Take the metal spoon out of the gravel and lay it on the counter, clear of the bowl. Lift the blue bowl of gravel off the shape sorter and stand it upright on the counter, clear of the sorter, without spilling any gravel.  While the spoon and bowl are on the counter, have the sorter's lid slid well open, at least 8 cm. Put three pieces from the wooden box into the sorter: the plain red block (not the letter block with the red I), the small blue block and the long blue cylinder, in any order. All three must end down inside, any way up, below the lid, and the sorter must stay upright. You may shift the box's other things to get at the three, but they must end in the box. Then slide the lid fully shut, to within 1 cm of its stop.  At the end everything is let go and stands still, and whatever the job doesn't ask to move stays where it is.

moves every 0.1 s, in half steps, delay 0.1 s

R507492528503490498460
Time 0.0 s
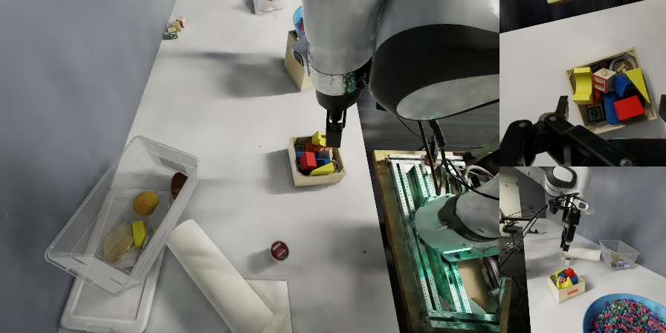C563 R548608330530595511477518404088e637509288

R512484558507482496460
R515480572508478493460
R517474587509474492471
R517468596509470492481
R518466602511466491491
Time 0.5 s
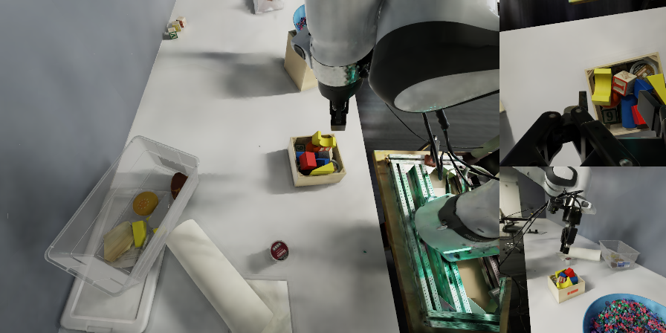C563 R550607339531593517488522403049e637509289

R514470582509472495500
R513472584509472495500
R512470587509470495500
R517466599510468494500
R514470582510474497500
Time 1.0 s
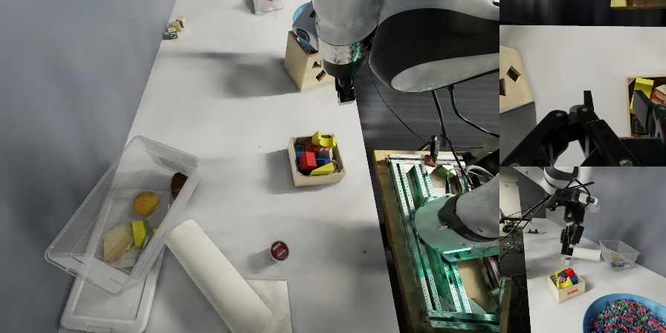C563 R553602354532590528505528404045e638509289

R515470583510472497500
R514468586511470496500
R517464596510466494500
R515470579509472495500
R516468581509472495500
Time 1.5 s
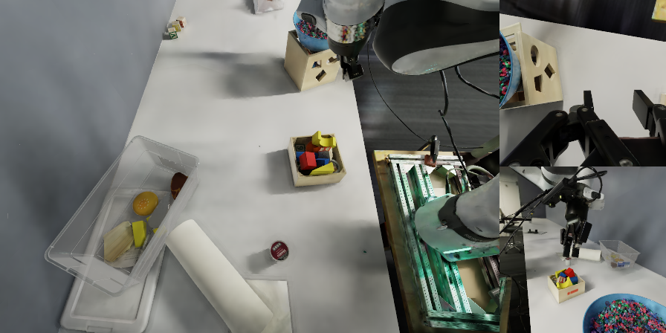C563 R556598369531587538522533408045e639509290

R516466585511470496500
R516464594511466496500
R516468578510472497500
R519470579509470495500
R518468581510468494500
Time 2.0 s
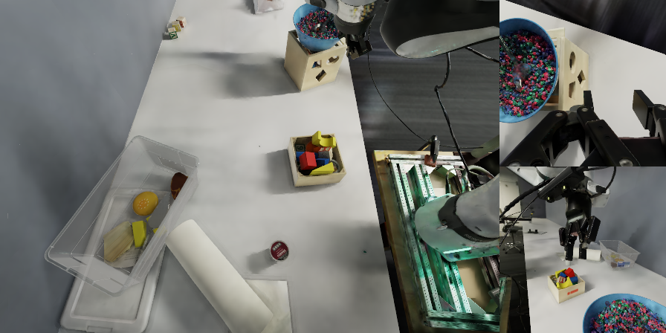C563 R559594383527584548537537415045e640509290

R520466592512466493500
R517472575509472495500
R518472577509472495500
R517470580510468494500
R519466590512466493500
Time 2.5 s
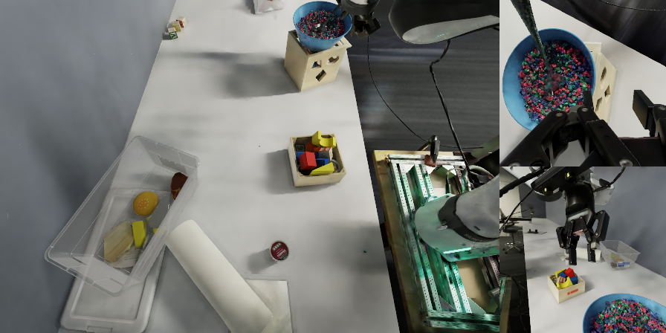C563 R562590397522580556552539424045e641509291

R517470575510472494500
R517472575509472495500
R513472575510472494500
R513470575510472494500
R512472571509476492500
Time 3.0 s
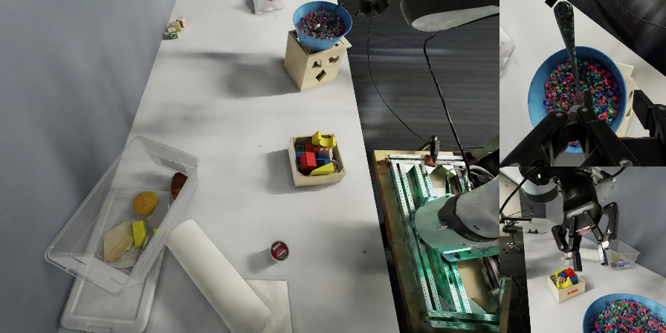C563 R565586411514576563565541436045e642509292

R508478560508480493500
R502484552506484494500
R499490547505486497500
R498494542505488497500
R500494541505490497500
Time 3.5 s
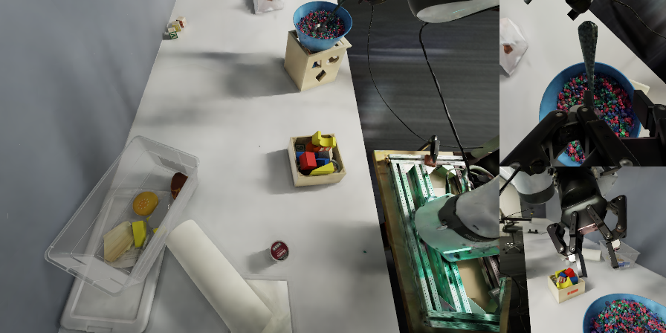C563 R567584418510574567571541443045e642509293

R501494538505490497500
R501492538505492497500
R503492537505492497500
R502492531505492497500
R500492525505494497500
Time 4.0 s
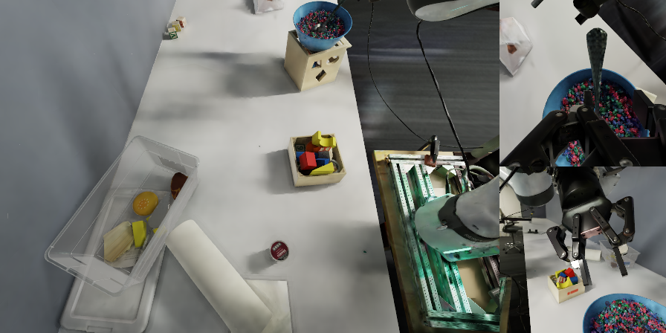C563 R568585422508573568573541446045e641509295

R500492521503494498500
R498490517503496498500
R498490517
R498490517
R499492514
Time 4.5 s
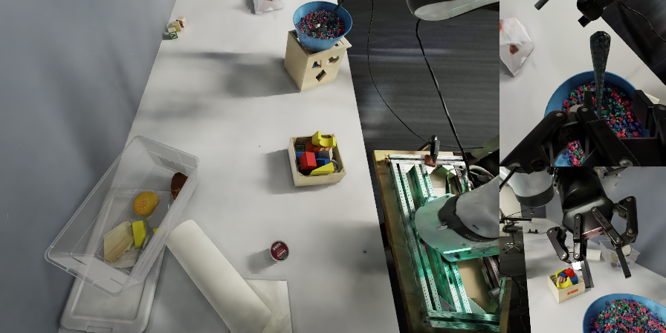C563 R568584424508573568574541447045e640509295

R500496512
R501498506
hold
hold
hold
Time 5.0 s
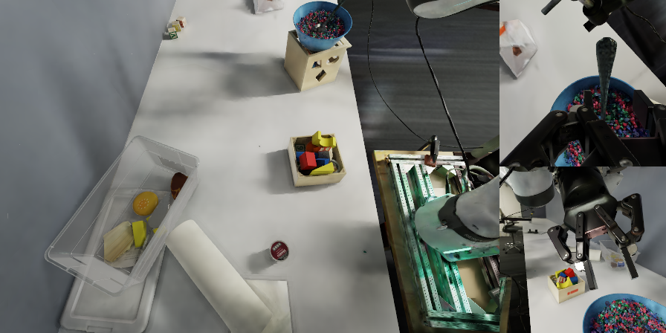C563 R568583426508572569575541449045e639509296

hold
R500522516
R501538530
R502542531
R502544536
R499538535
R497532531
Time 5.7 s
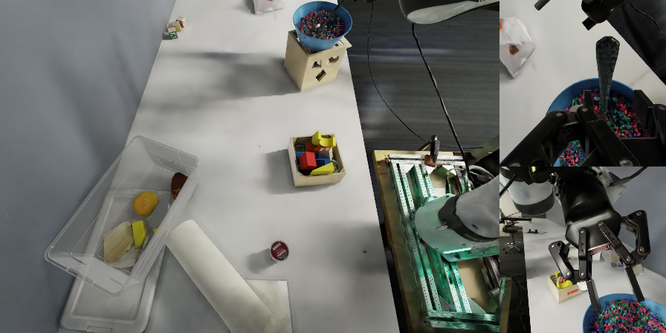C563 R568589429507572569576541449045e636509298

R499524526
R498518522
R499514519
R498514517
R498514517
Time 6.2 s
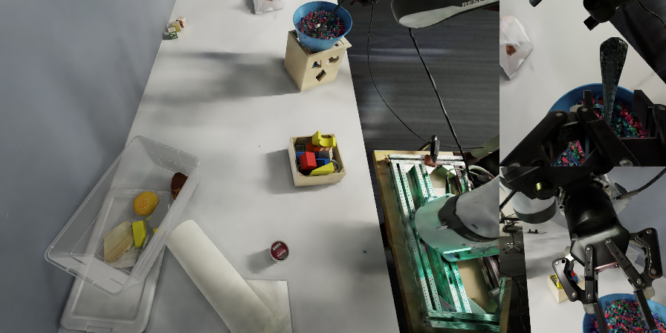C563 R568593434507572569576540450045e631510302

R498516517
R500516516502506503500
R498512513502506503500
R498508508502506503500
R497504504500504504500
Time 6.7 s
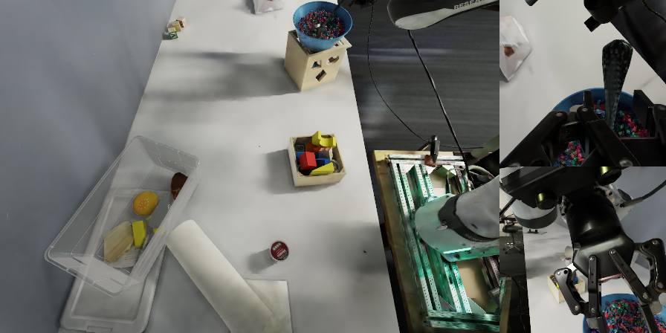C563 R569596436508572569577540450045e628510303

R497502502500504504500
R498500501500504504500
R497500499500504504500
R497502499500504504500
hold
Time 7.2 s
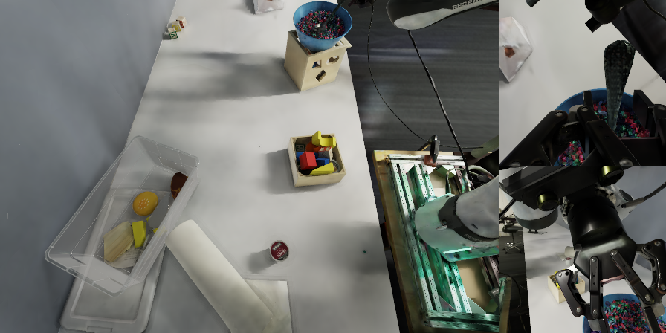C563 R568596437508572569576541449045e627511304

hold
hold
hold
hold
hold
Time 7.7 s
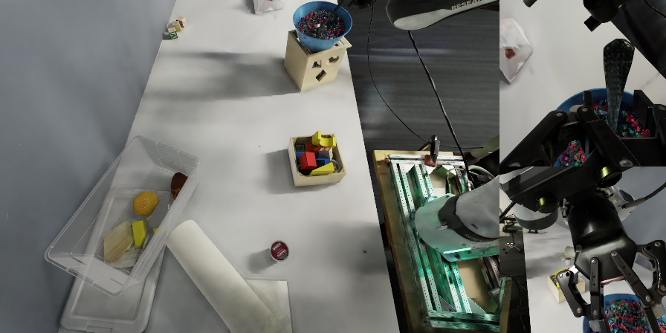C563 R568596437508572569575542449045e627511304

R499500498500500500460
R499500498500500500460
R499500498500500500460
R499500498500500500469
R499500498500500500479
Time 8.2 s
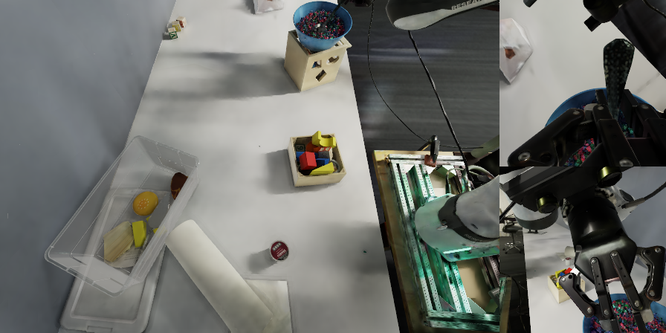C563 R568596437508572569575542448018e627511304

R499500498500500500484
R499500498500500500484
R499500498500500500484
R500500500
hold
R499500498
hold
R513486507
R526470513
R538456522
R549446525
R548442519
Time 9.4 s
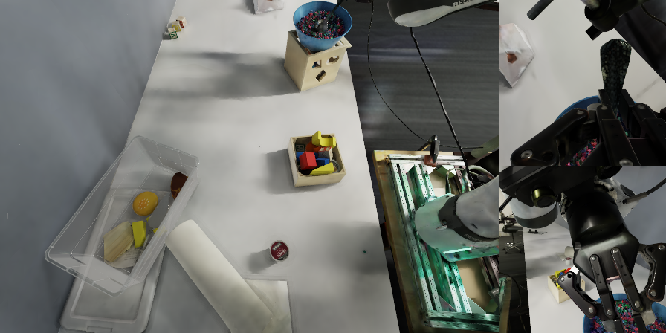C563 R570594439508571570574543448016e628511304

R542444509
R520448482491498505490
R500450459488498511490
R482442432482498517490
R470436409478496522490
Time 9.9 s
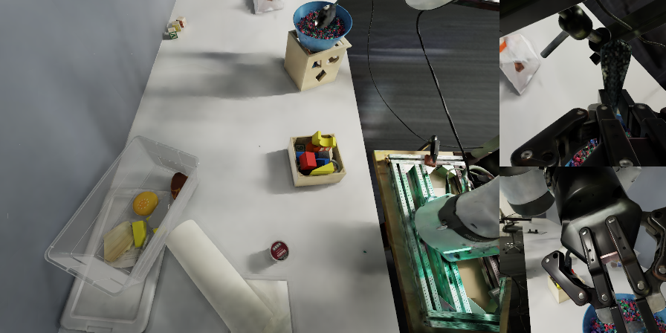C563 R574585440505572569572546447016e633510301

R474442397474498519490
R487452395471498514490
R498472386470500508490
R502490382469500506490
R499502376467498507490
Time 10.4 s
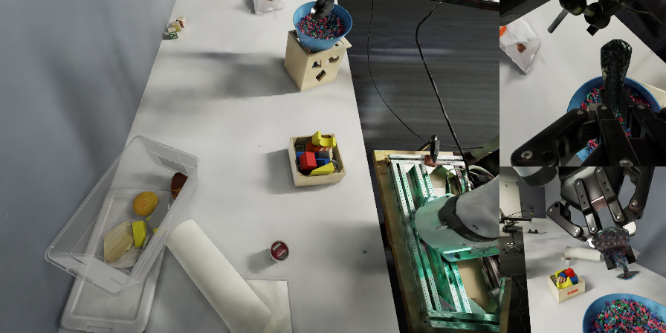C563 R569575426499580560565546439016e642509295

R501506403475496505490
R502512402473496506490
R502518398471498505490
R500522385467500507490
R500516402472498507490
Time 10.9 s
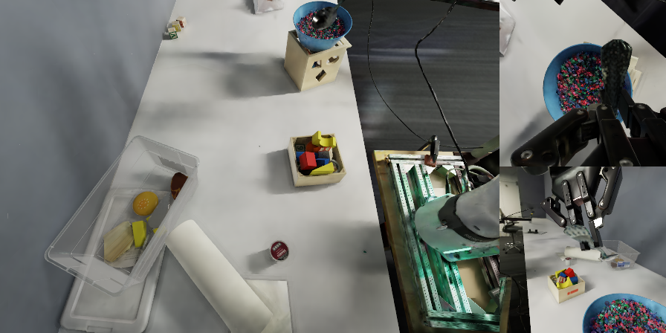C563 R568576411497588548561539431016e649510292

R500532406470500508490
R501550408468502509490
R500566406464502509490
R500556422470502508490
R500564436471502509490
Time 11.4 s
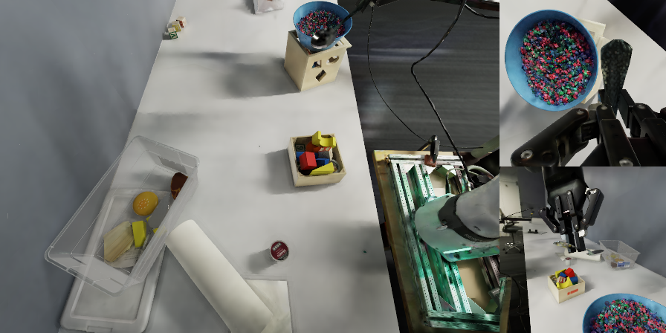C563 R566583398495594533558530424016e653511290

R501574444471504509490
R502588446469504510490
R499574457474502510490
R496578464475502509490
R491582468474500510490
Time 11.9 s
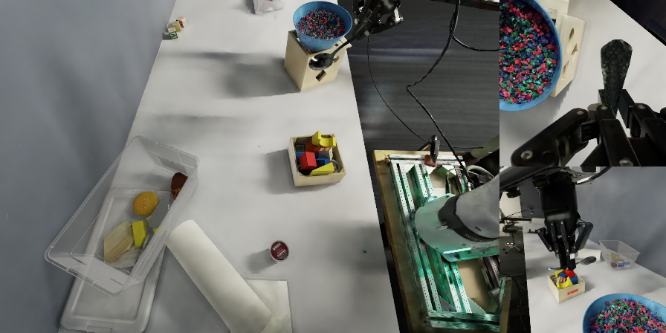C563 R567596390493598519554520418016e653511292

R489594467472500511490
R491578475478498510490
R491580475478498510490
R490584474476498511490
R489592472475498512490
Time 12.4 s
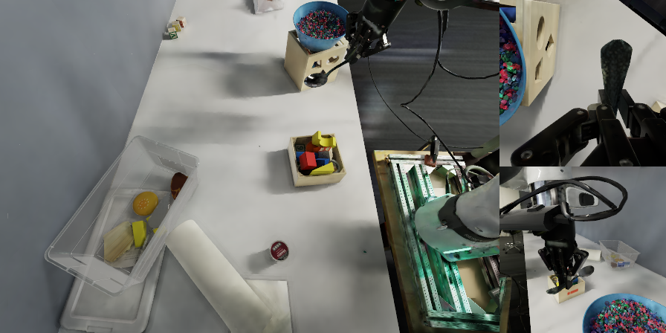C563 R567610386489599506549511414016e649510296

R492576477480498509490
R492580482482496508490
R490584483484496509490
R490594483484496509490
R495572487488496507490
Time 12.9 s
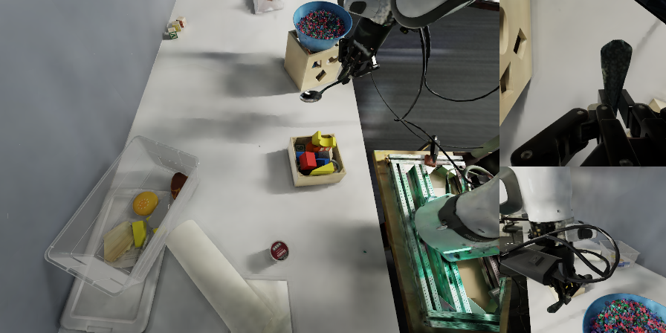C563 R566625382486599494547502412016e642510300

R495576491491496505490
R494576494496494505490
R494580494497494506490
R497568495497494504490
R498562497499494503490
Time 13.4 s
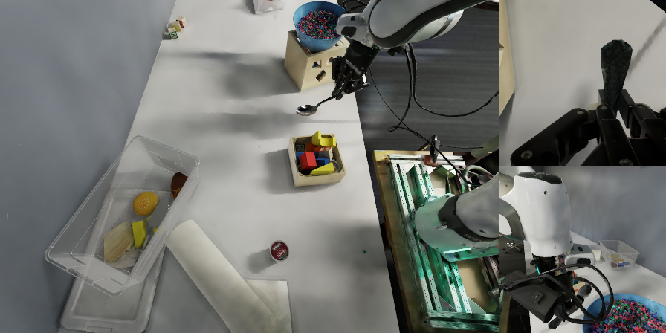C563 R566639381484598490546498411016e631510304

R497552499499494503490
R497546499500494504490
R499540498500494504490
R500534500500494504490
R499528498500494504490
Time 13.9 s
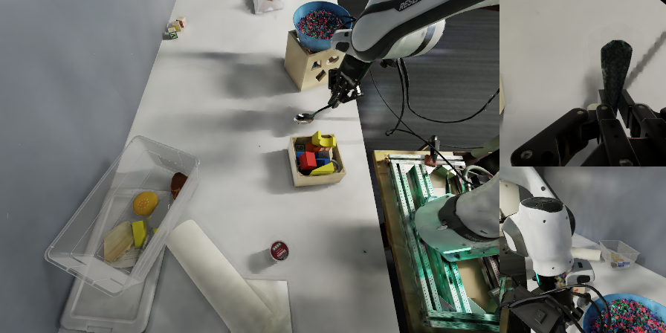C563 R566648381485598490546498411016e621512305

R496524497500494504490
R496520497500494504490
R494520497500494504490
R494516497500494504490
R492512498500494504490
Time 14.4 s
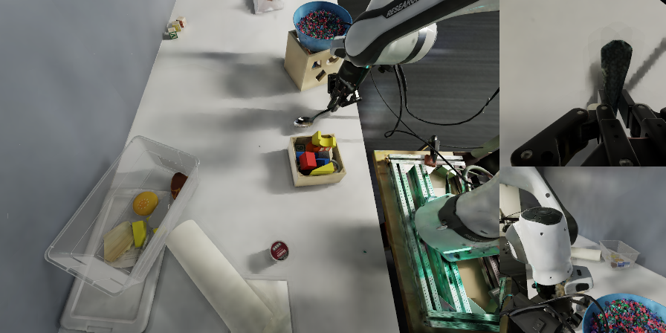C563 R566652381485598489546497411016e616513306

R492506498500494504490
R490502499501494506490
R490498499501494506490
R489498497501494506490
R492498498500496504490
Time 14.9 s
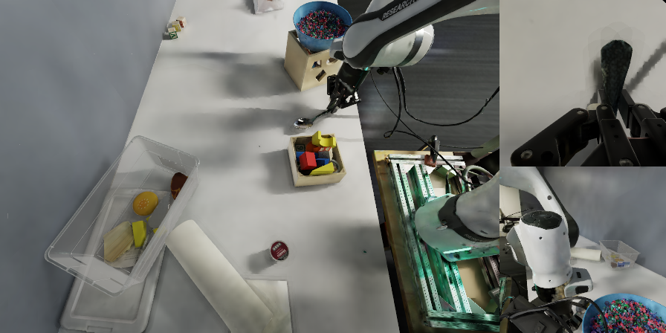C563 R566653381484598489547498412016e614513306

R494498497
R496498497
hold
hold
hold
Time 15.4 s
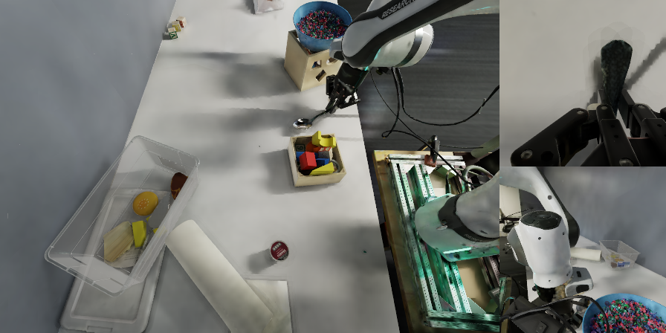C563 R565653381483598489548499412016e614513306

hold
R500500500500500500522
R500500500500500500522
R500500500500500500522
R500500500500500500513
hold
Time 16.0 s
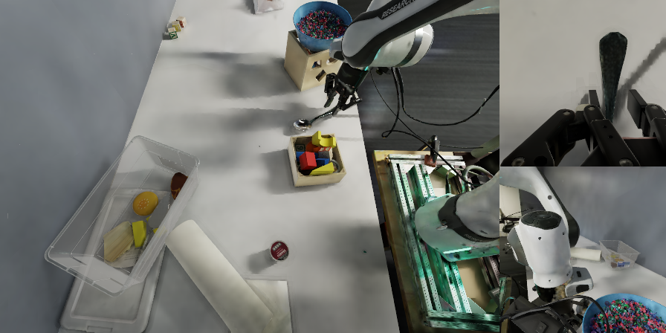C563 R565653381483598489548499412036e614513306

hold
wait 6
R504464503
R506430503
R509388508507502501500
R511356508510506501500
